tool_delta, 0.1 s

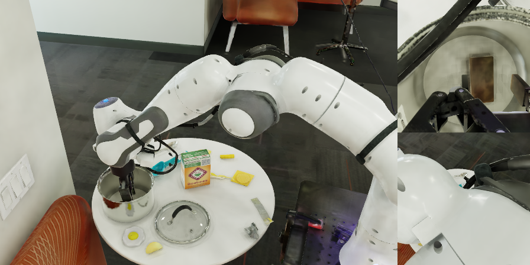R -213 932 917, 12 99 -9, 8 -9 -99, 57. Camera 973, 0 59 81, 100 0 0

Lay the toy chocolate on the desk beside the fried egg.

R498494496502503501501
